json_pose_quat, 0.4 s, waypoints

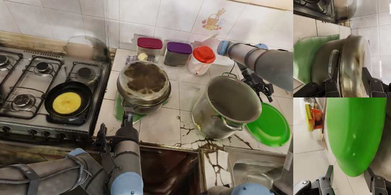R 384 -871 49, -84 -32 -43, 42 11 -90, 50. L 394 -84 176, 91 -19 -37, 33 -20 92, 37. Camera 80 3 751, 52 -26 -81, -27 -95 13
{"right": {"position": [0.384, -0.871, 0.049], "rotation": [0.293, -0.496, -0.686, 0.445], "gripper": 0.050}, "left": {"position": [0.394, -0.084, 0.176], "rotation": [0.412, 0.675, 0.479, 0.382], "gripper": 0.037}}

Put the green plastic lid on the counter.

{"right": {"position": [0.401, -0.865, 0.041], "rotation": [0.232, -0.523, -0.750, 0.333]}, "left": {"gripper": 0.038}}
